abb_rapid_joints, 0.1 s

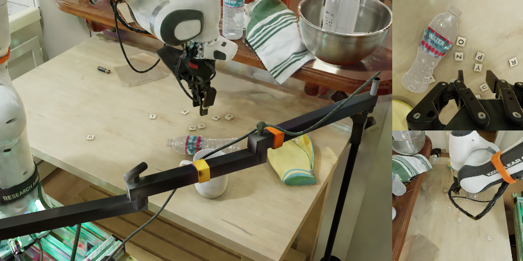R joints -21 8 2 -134 0 142 10, 486 -164 89, -1 1 -100, 49 87 0, 44. Camera -375 -796 811, 64 48 -60, 60 -80 0
MoveAbsJ [-20.7,7.6,1.9,-133.8,-0.1,141.6,9.9], vmax, fine, tool0;
g_MoveTo 44.1;

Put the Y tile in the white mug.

MoveAbsJ [-19.0,13.1,1.8,-131.1,-0.4,144.4,16.6], vmax, fine, tool0;
g_MoveTo 44.0;
